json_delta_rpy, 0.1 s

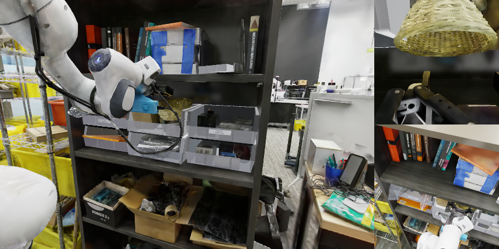R 575 113 420, 93 20 -30, -20 98 4, 83. Camera -26 -403 473, 82 53 -23, 55 -84 1

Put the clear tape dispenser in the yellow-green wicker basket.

{"arm": {"position": {"x": -13.9, "y": -4.4, "z": 10.3}, "rotation": {"roll": -0.4, "pitch": 1.2, "yaw": -0.2}}}
